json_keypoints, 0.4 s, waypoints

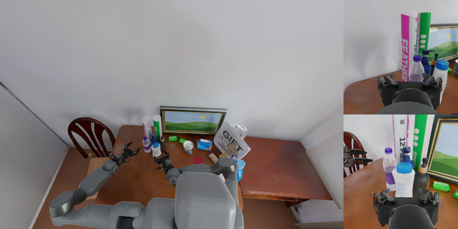R 490 165 161, 73 44 -53, 52 -85 0, 88. L 538 363 202, 86 -41 -30, -43 -90 0, 89. Camera -43 56 1366, 63 2 -78, 7 -100 3
{"right": {"points": [403.2, 111.7, 223.9, 462.2, 210.8, 160.4, 518.5, 118.3, 160.7]}, "left": {"points": [434.4, 412.1, 238.1, 514.0, 313.7, 201.7, 561.1, 411.5, 202.1]}}

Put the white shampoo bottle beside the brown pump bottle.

{"right": {"points": [386.2, 99.6, 238.1, 444.8, 199.4, 175.0, 501.6, 106.1, 174.7]}, "left": {"points": [434.3, 412.2, 238.1, 513.8, 313.5, 201.7, 561.2, 411.9, 202.1]}}
